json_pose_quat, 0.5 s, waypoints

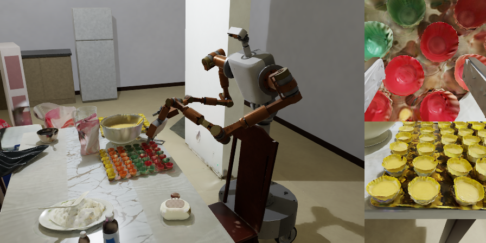R 431 -464 85, 93 -1 -36, -1 -100 2, 84. L 581 -64 85, 34 -31 -89, -67 -74 0, 51. Camera 1016 1677 857, -32 -88 -34, -94 34 0
{"right": {"position": [0.431, -0.464, 0.085], "rotation": [0.011, 0.824, 0.004, 0.566], "gripper": 0.084}, "left": {"position": [0.581, -0.064, 0.085], "rotation": [0.086, 0.907, -0.349, 0.219], "gripper": 0.051}}

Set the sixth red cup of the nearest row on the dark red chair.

{"right": {"position": [0.431, -0.466, 0.084], "gripper": 0.083}, "left": {"position": [0.544, -0.105, 0.070], "rotation": [0.089, 0.905, -0.350, 0.224], "gripper": 0.050}}
